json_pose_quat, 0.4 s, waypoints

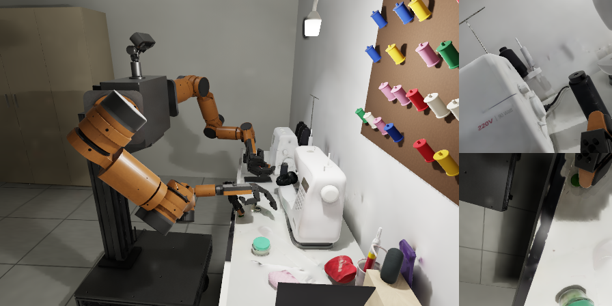R 440 -131 38, 18 -9 -98, -88 43 -21, 121, tips -94 -57 162, -157 -183 140, -133 -206 137, -37 -90 42, -19 -109 35. L 536 232 103, 93 17 -32, 23 -96 16, 53, tips -95 74 149, -105 127 153, -81 145 151, -37 91 42, -19 109 34. Camera 456 -1215 715, -10 93 -34, 99 10 0
{"right": {"position": [0.440, -0.131, 0.038], "rotation": [0.053, -0.527, 0.843, -0.089], "gripper": 0.121, "thumb": [-0.094, -0.057, 0.162], "index": [-0.157, -0.183, 0.140], "middle": [-0.133, -0.206, 0.137], "ring": [-0.037, -0.090, 0.042], "little": [-0.019, -0.109, 0.035]}, "left": {"position": [0.536, 0.232, 0.103], "rotation": [0.002, -0.798, -0.143, -0.585], "gripper": 0.053, "thumb": [-0.095, 0.074, 0.149], "index": [-0.105, 0.127, 0.153], "middle": [-0.081, 0.145, 0.151], "ring": [-0.037, 0.091, 0.042], "little": [-0.019, 0.109, 0.034]}}

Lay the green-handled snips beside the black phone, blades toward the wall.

{"right": {"position": [0.439, -0.131, 0.034], "rotation": [0.053, -0.528, 0.843, -0.089], "ring": [-0.038, -0.091, 0.042]}, "left": {"position": [0.536, 0.231, 0.103], "gripper": 0.052, "thumb": [-0.095, 0.073, 0.150], "ring": [-0.037, 0.091, 0.043]}}
